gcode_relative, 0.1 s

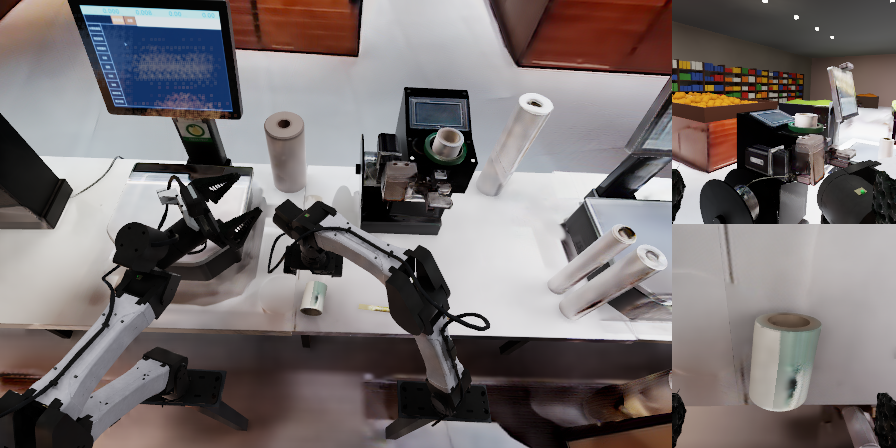R 270 11 138, 6 2 -100, -1 -100 -2, 93. L 263 131 454, 55 -78 30, -82 -58 1, 94. Camera -153 -41 1000, 55 0 -83, 5 -100 3

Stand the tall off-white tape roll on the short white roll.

T1 G91 G1 X-0.3 Y0.2 Z-3.5 A0.1 B0.5 C0.0 S94.0
T2 G91 G1 X0.0 Y0.0 Z0.0 A0.0 B0.0 C0.0 S94.0
